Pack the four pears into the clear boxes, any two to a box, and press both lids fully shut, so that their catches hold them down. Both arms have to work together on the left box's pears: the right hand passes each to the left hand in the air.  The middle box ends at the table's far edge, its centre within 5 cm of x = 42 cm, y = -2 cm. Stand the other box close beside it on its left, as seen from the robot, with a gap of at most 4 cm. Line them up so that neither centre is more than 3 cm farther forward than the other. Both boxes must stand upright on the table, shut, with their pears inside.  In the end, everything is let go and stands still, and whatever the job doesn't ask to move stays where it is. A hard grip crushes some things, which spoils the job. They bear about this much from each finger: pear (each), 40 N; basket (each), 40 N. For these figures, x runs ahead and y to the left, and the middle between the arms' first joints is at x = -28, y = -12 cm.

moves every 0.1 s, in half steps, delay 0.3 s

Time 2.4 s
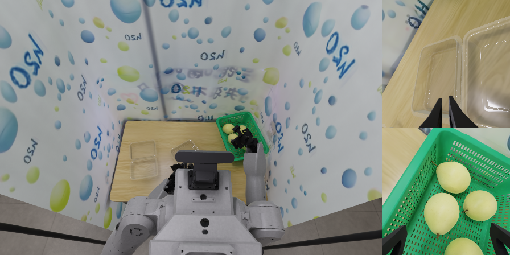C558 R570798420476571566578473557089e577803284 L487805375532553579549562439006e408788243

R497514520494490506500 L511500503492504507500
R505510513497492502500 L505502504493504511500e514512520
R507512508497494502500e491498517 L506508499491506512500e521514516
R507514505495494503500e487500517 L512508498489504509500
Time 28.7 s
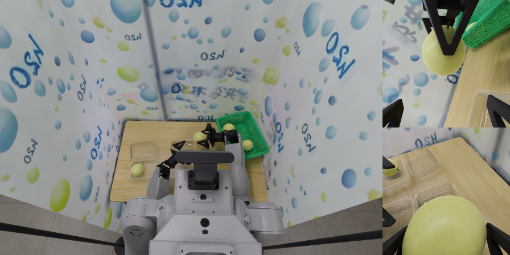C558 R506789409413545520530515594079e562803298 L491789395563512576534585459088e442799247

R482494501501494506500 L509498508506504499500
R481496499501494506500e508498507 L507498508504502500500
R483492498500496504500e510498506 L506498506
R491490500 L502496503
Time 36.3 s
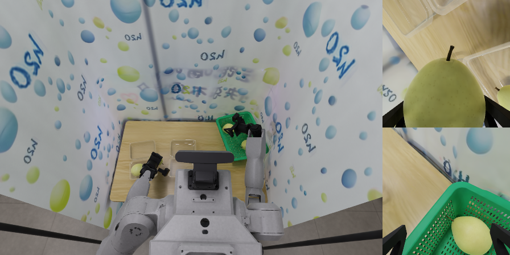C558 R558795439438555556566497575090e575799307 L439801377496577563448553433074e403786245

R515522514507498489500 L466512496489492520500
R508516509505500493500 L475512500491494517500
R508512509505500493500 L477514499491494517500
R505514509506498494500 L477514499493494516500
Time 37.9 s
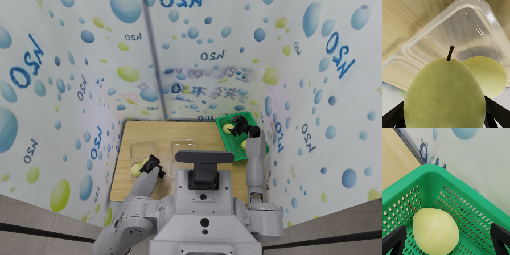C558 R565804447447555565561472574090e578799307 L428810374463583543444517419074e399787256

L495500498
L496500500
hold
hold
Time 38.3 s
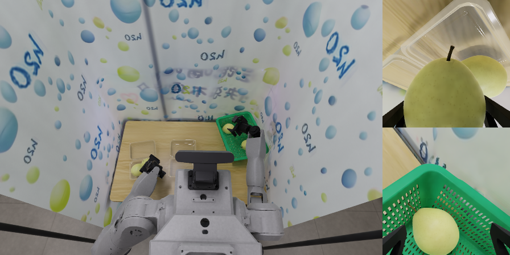C558 R565804447447555565561472574090e578799307 L427810374462582543444517419074e399788256

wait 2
R498518504 L500526500
R495538507 L498552501
R493560508 L500568500
R492570509 L504570495
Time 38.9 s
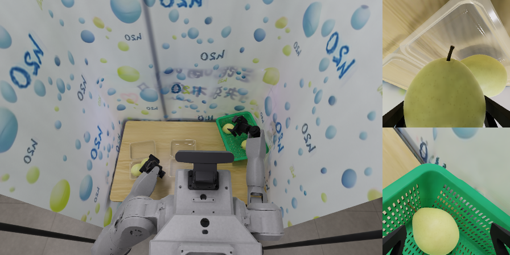C558 R565805447448555565561471574090e577799307 L427810374462581543445517419074e400788255

R489556509 L503546498
R487548505 L502534499
R489546509 L502528503
R492540507 L503518501500500500514
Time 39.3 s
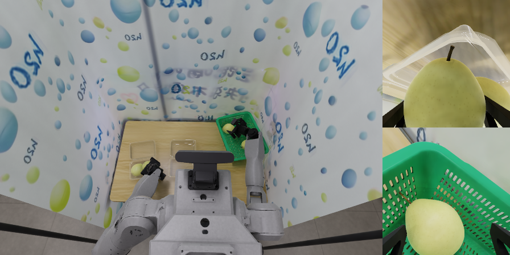C558 R565816449448556565561471574090e577799307 L426822374462582542445516418074e401788253

R491530505 L503508501500500500509e513506495
R492520502498500501495 L507488496e512504493
R492516498498500501495 L511472491
R493516495498500501491 L510458490
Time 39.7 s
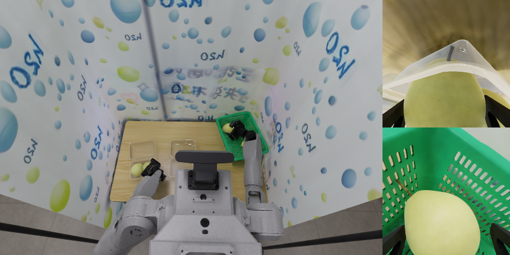C558 R564823451448555565561470574090e575799308 L426825374461581543445517418080e402788253

R493518495497500502491 L507458489
R492518493497502502491 L506466490
R492518493497502502491 L505472493
R493516495498500501491 L504480495
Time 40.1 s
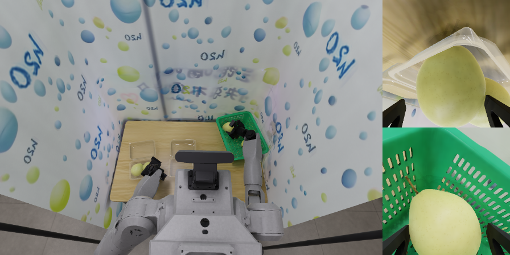C558 R564823452448555566561470573077e575799309 L428818373461581544445518418083e403789252

R493514495498500501495 L502484496e515508498
R495514496498502501495 L501486497e519508496
R495514496498500501495 L504488495
R495512496498500501505 L507490496
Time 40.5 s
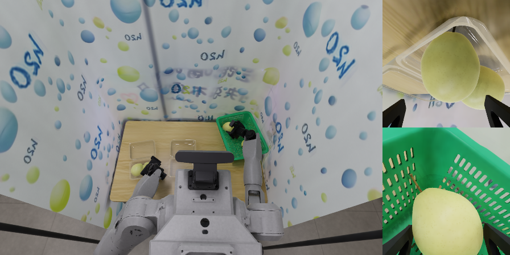C558 R564823451448555566561470573075e575799309 L428813372461581544445517419083e403789252

R495512496 L505488497
R495512496 L505492497
R495512496 L503494501e513506499
R495512496 Le514506497
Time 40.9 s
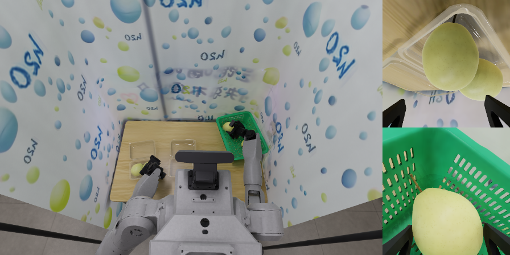C558 R564823451448555566561470573075e575799309 L428810372461581543445517418083e405789252

R495512496 L505504497
R495512496 L505504497
R495512496 L502504496
R495512496 L502504496
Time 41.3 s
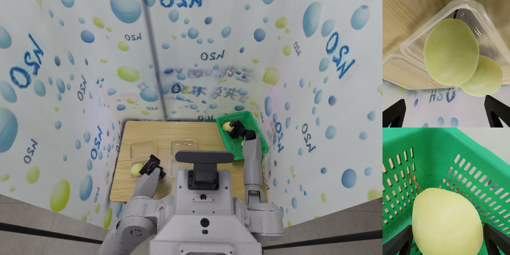C558 R564823451448555566561470573075e575799309 L428809372461581543445517418083e406790252

R495512496 L503504498
R495512496
R495512496
R495512496
R495512496
R495512496
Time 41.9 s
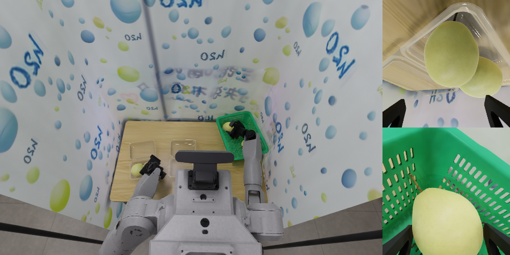C558 R564823451448555566561470573075e575799308 L428809372462582543445517418083e407790252

R495512496
R493496492
R491478492
R483440482
R476402477
R468374472504496500500
R467358475511500499500
R453364462512498500500
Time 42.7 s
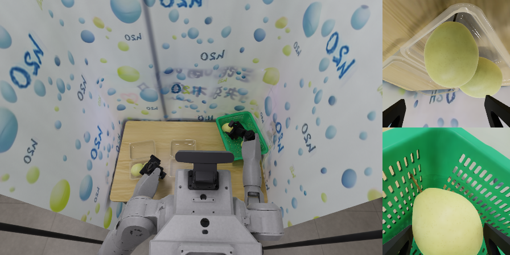C558 R560821446448559562562476575075e574800306 L428809372462582543445517418083e407790252

R444386449509496500500e506506469
R442412446507494501500e505506468
R451430450504494500500
R459436452
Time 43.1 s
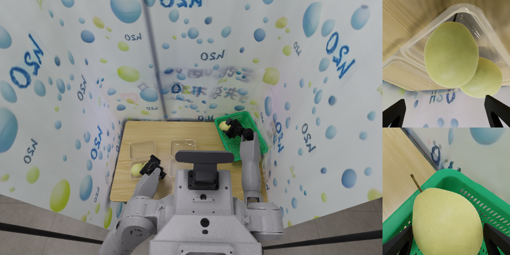C558 R552801439450557564563473573075e573801300 L428809372462582543445517418083e407790252

R481446474506498499500
R473448472506492499500
R462448462503490498500
R456440451503488498500
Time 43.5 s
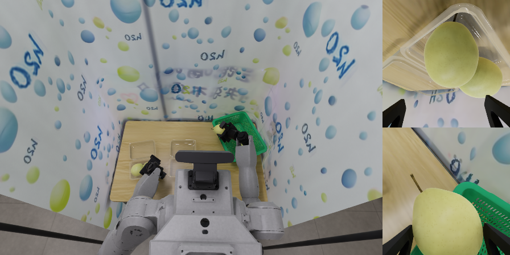C558 R543797429448559562561475575075e572803294 L428809372462582543445517418083e407790252

R472450470504490500500
R480458472502490496500
R473458465502488495500
R455452449500482496500
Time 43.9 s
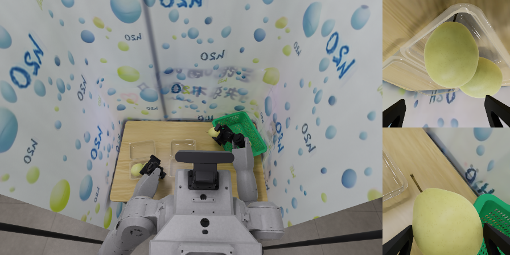C558 R532793420443560557556477580075e572803290 L428809372462582543445517418083e407790252

R472458467502488499500
R479464471503490498500
R471466461501486497500e501500497
R453464446498482497500e499500498
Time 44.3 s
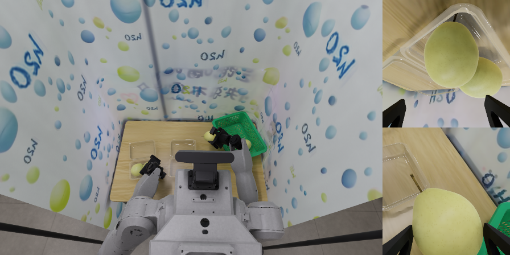C558 R525791412440563549549480585075e574803289 L428809372462582543445517418083e407790252

R472464470502488499500
R473468472504488500500
R468472463501486497500
R453476446498482497500
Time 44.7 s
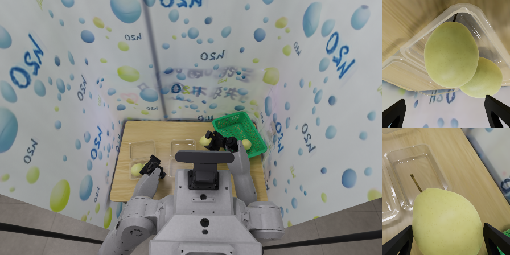C558 R519791405438567542542482589075e574803287 L428809372462582543445517418083e407790252

R471472466502488499500e490502499
R481478474503490498500e489502497
R471484466501488497500
R447486443496480500500
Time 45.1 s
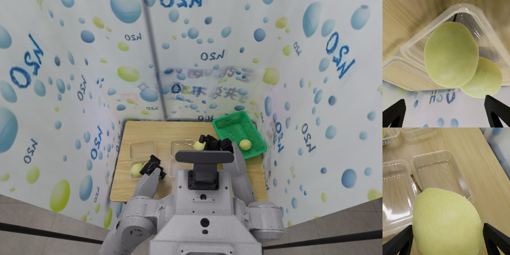C558 R509792395435569532532486594075e573803286 L428809372462582543445517418083e407790252

R474478466500488500500
R484488477502490499500
R475498468501486497500
R460506454496482498500
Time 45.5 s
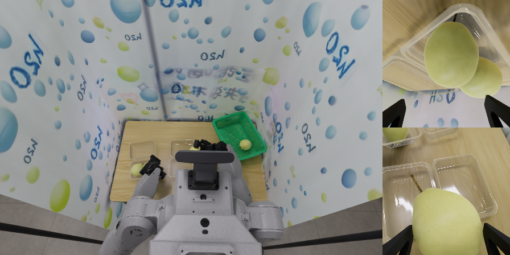C558 R502794388434571525524489596075e572804284 L428809372462582543445517418083e407790252

R479496471499488498500
R491500484502490499500
R492508486502490499500
R488510484499488498500
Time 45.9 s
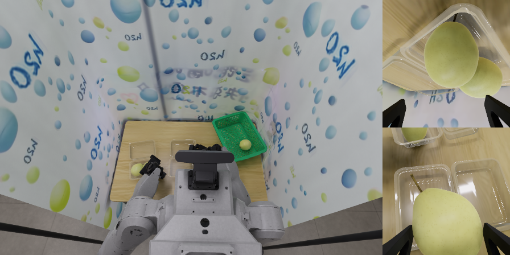C558 R494799380433573515515493599075e572804282 L428809372462582543445517418083e407790252

R490504483500488500500
R496498489500492500500
R499490494e521496513
R502488499503494501500e525496516
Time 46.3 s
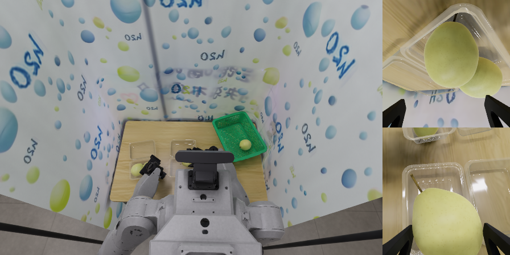C558 R491804377433574510509495599075e572804281 L428809372462582543445517418083e407790252

R504490500503492501500
R508490507504494500500
R505488504504496500500
R502486503503496501500
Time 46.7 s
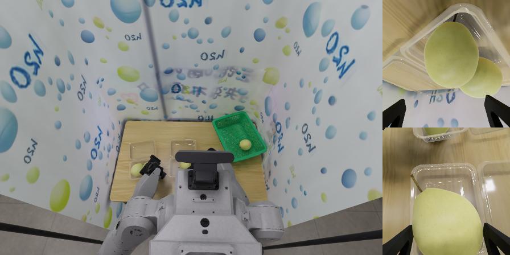C558 R490807374433574506507498600075e574804281 L428809372462582543445517418083e407790252

R501486502503494501500
R505480504504496500500e519496517
R506474506505498502500e519496517
R507470508505498502500
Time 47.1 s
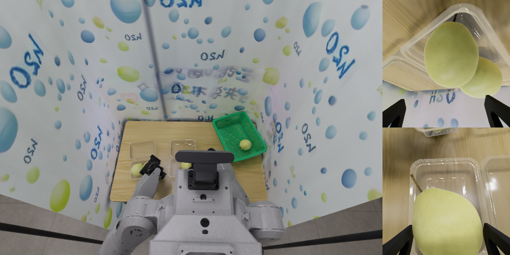C558 R490810374434575505505499600075e574804281 L428809372462582543445517418083e407790252

R509472508505498502500
R508470509505498502500
R507472508505498502500
R506478506
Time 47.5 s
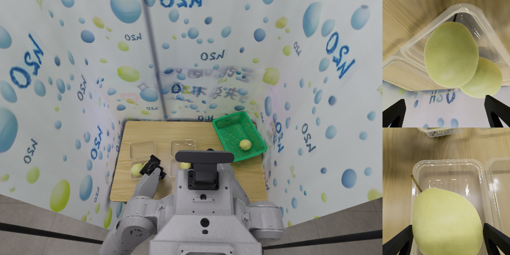C558 R489811373434575503504499600075e575803282 L428809372462582543445517418083e407790252

R504490502
R502496499
R500496500
hold
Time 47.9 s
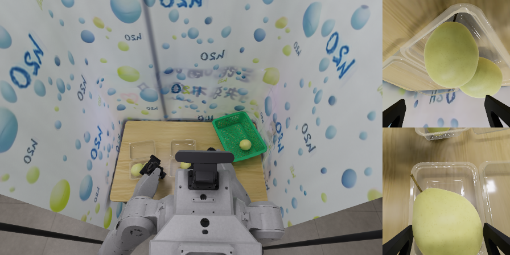C558 R490808375433574505504497600075e576803283 L428809372462582543445517418083e407790252

hold
hold
hold
R500528500
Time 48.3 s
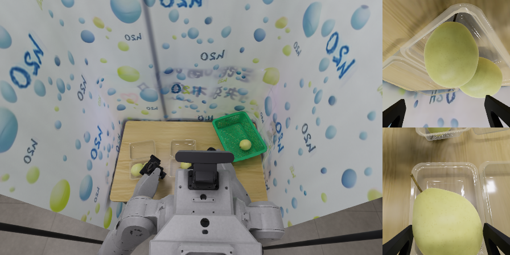C558 R490807375433574505504497600075e576803283 L428809372462582543445517418083e407790252

R498554501
R500578500
R501588493
R498558492
R497536495
R495528498
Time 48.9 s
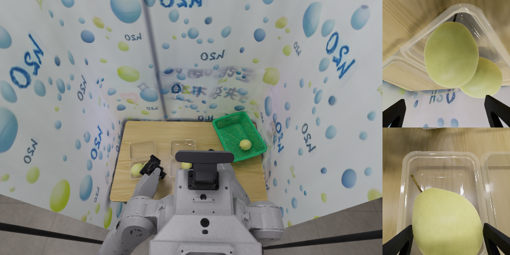C558 R491819376434575506503495600075e576803280 L428809372462582543445517418083e407790252

R496522500500500500514
R498514497497500499509
R501512497497502499505
R501514497
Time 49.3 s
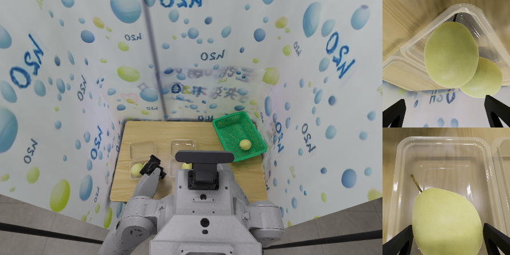C558 R490823376433574505503495600079e575803278 L428809372462582543445517418083e407790252

R499512498
R501512497
R506492499
R512472498
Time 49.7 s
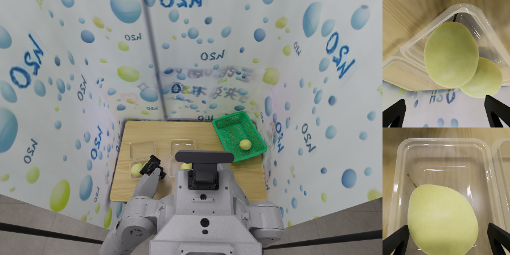C558 R490824376433574505503496600084e575803278 L428809372462582543445517418083e407790252

R538444506502502503500e532494507
R555426512504506507500e542492506
R574446520504512511500
R569466521504516516500
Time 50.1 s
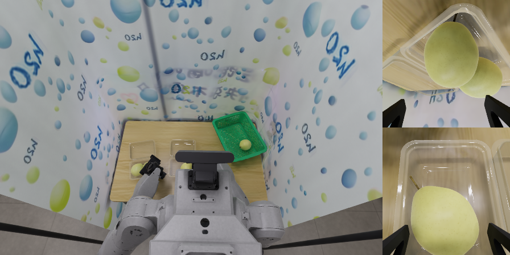C558 R491820375432573505504497600084e576803278 L428809372462582543445517418083e407790252

R548488507502512515500
R540492502503512517500
R549482514507518521500
R548486516506516515500
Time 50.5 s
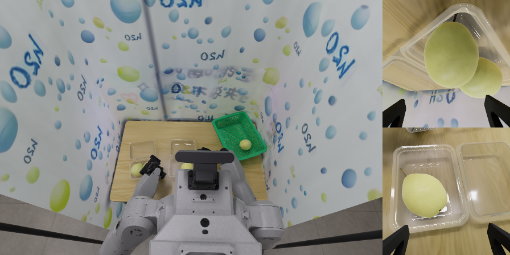C558 R506810381427567515514494599084e581802275 L428809372462582543445517418083e407790252

R544490509503514514500
R550484515507516517500
R557486523508520514500
R553492516506518510500
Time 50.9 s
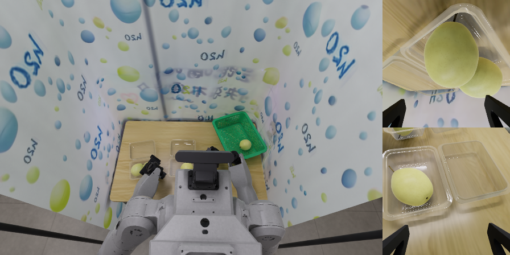C558 R515807384422557525525492596084e579802267 L428809372462582543445517418083e407790252

R554488518508518509500
R560488521508520509500e497498479
R536494512505512504500e502498487
R536496512502512499505
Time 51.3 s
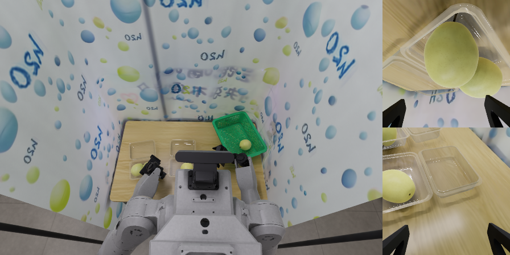C558 R529804390421547541541490591084e577802262 L428809372462582543445517418083e407790252

R552492519503516498505
R570488527505522497500
R543494515503514498500
R537494513500514496500
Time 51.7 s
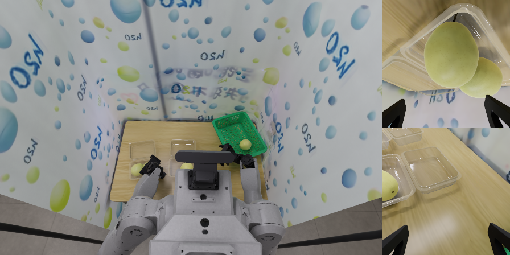C558 R539802394426544551551487585088e576802260 L428809372462582543445517418083e407790252

R549494518498520492500
R562490525499524489500
R563492526497522486500e522498510
R563492526493522483500e530498517
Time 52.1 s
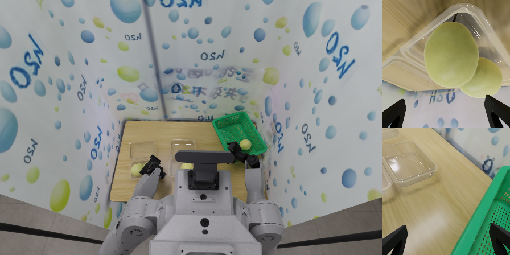C558 R548801397433545559560485579088e576802260 L428809372462582543445517418083e407790252

R549490521494516485500
R555488524493520483500
R561492527489524481500
R541492520495516487500
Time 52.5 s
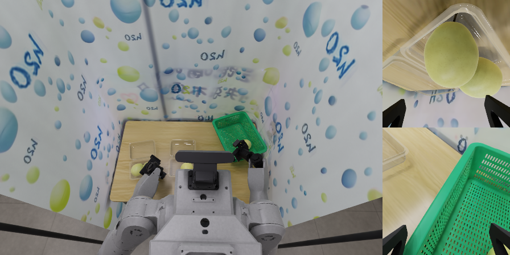C558 R562801403450554568572482567088e579802262 L428809372462582543445517418083e407790252

R540490521492514486500
R551498521486522483500
R559500526484524479500
R554498527486520483500
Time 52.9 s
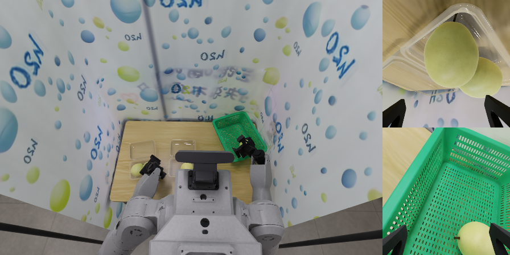C558 R571801406465563570578479559088e583801266 L428809372462582543445517418083e407790252

R542500522488516486500e493504541
R529506515490512490500e474508535
R513510515493512495500
R510512510491510496500
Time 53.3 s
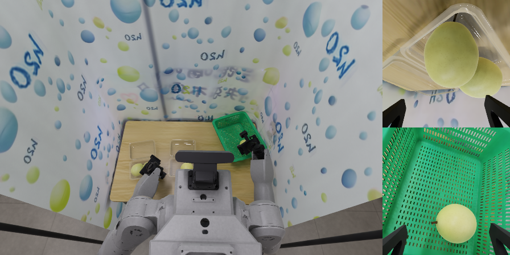C558 R582801410484574566583474549088e588801273 L428809372462582543445517418083e407790252

R517510509492510493500e464508525
R518502511495508496500e453510527
R498502508498504501500
R494506506497504499500
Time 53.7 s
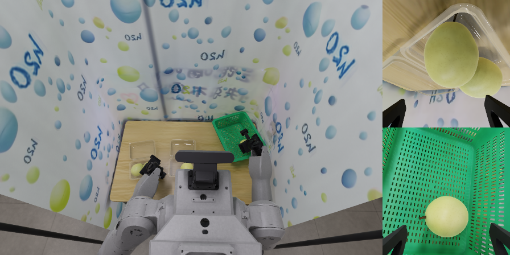C558 R587804412494579561585472544088e584802278 L428809372462582543445517418083e407790252

R505510504495506496500e464504518
R510512506494506497500e456506523
R498506508
R490502506
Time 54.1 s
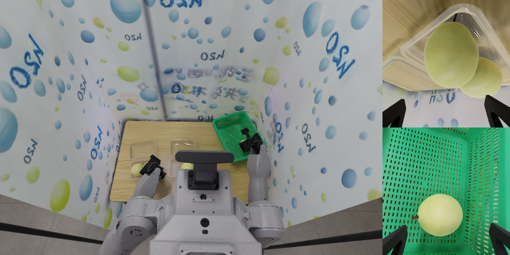C558 R589805413500581559586470540088e577803282 L428809372462582543445517418083e407790252

Re485502506
Re487502505
hold
hold
